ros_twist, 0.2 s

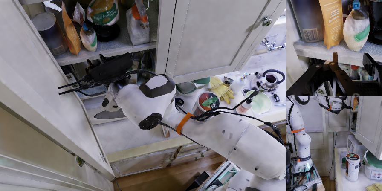R 697 138 678, 97 -5 -22, -8 -99 -12, 44. Camera 223 304 1314, 35 -29 -89, -64 -77 0

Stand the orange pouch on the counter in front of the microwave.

twist: {linear: {x: 0.051, y: 0.048, z: 0.154}, angular: {x: 0.00, y: 0.00, z: 0.00}}
gripper: {position: 0.044}
